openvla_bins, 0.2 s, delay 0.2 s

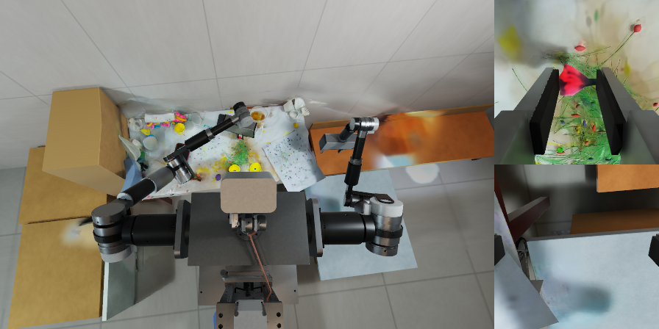R 411 -64 1230, 0 31 95, 100 -3 1, 82. L -34 -142 1285, -1 31 95, 96 27 -8, 20. Camera 1227, 0 -30 -95

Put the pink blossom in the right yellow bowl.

128 128 128 128 128 128 255 129 129 129 128 128 128 52
